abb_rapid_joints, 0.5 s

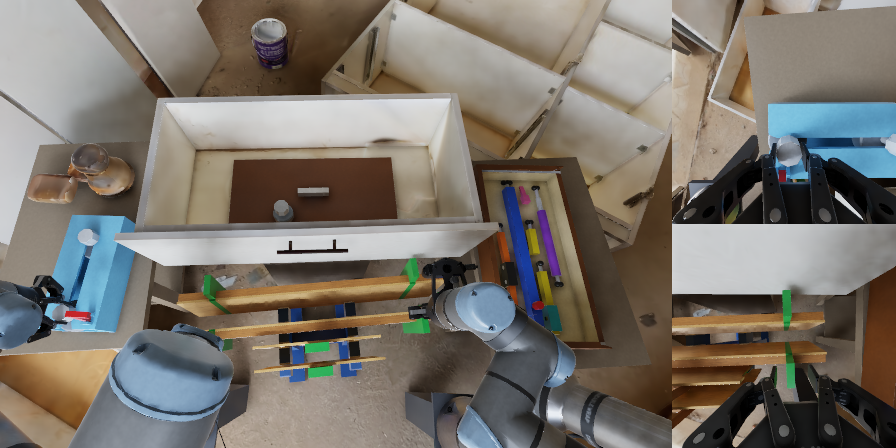R joints -34 -54 -144 -68 86 48, 266 -231 641, 10 1 -99, 13 -99 0, 52. L joints -17 -71 -132 -67 90 -18, 223 617 654, 0 0 -100, 100 2 0, 40. Camera 148 6 1476, 37 -1 -93, 4 -100 2
T_ROB_R: MoveAbsJ [-34.3,-54.4,-143.6,-68.1,85.6,47.9], vmax, fine, tool0;
T_ROB_R: g_MoveTo 52.2;
T_ROB_L: MoveAbsJ [-16.8,-71.4,-131.9,-66.9,89.7,-18.1], vmax, fine, tool0;
T_ROB_L: g_MoveTo 39.9;

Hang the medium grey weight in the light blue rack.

T_ROB_R: g_MoveTo 51.9;
T_ROB_L: MoveAbsJ [-22.9,-76.0,-128.9,-65.1,89.7,-24.4], vmax, fine, tool0;
T_ROB_L: g_MoveTo 0.0;
